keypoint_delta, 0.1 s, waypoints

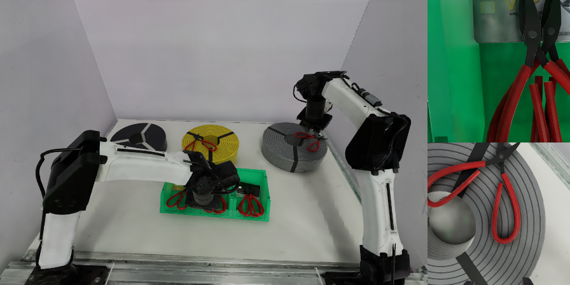R 393 490 642, 30 93 22, 68 -5 -73, 30. L -25 600 387, 0 95 32, 99 5 -15, 17. Camera 662, 1 65 76, 100 -1 0

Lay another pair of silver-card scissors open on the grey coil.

R500500500497500503503500496 L499499500499500501507501499
